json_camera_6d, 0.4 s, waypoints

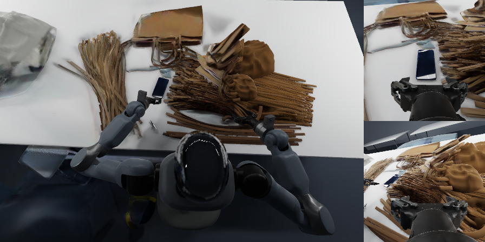R 328 -56 1084, -39 -48 78, 92 -20 34, 103. L -191 -172 1260, 21 -37 90, 96 27 -10, 103. Camera 1215, -2 -33 -95
{"right": {"position": [0.328, -0.056, 1.084], "rotation": [0.008, -0.853, -0.521, 0.920, -0.198, 0.338], "gripper": 0.103}, "left": {"position": [-0.191, -0.172, 1.260], "rotation": [0.207, -0.886, -0.414, 0.956, 0.273, -0.105], "gripper": 0.103}}

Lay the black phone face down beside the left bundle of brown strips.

{"right": {"position": [0.295, -0.107, 1.074], "rotation": [0.102, -0.887, -0.451, 0.864, -0.146, 0.482], "gripper": 0.103}, "left": {"position": [-0.151, -0.286, 1.349], "rotation": [0.215, -0.903, -0.372, 0.955, 0.274, -0.113], "gripper": 0.103}}
